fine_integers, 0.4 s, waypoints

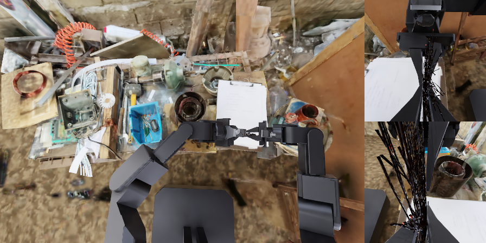R 507 -142 214, 8 90 -44, 99 0 17, 7. L 499 -117 253, 8 -88 -47, -98 1 -18, 7. Camera 374 99 885, 25 1 -97, 4 -100 0
50740,-14238,21389,-14908,-16597,-11120,730,49916,-11726,25325,15079,-16915,10955,714

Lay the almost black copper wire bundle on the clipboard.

50758,-14236,21416,-14934,-16531,-11188,2995,49855,-11668,25344,15014,-16865,11028,0
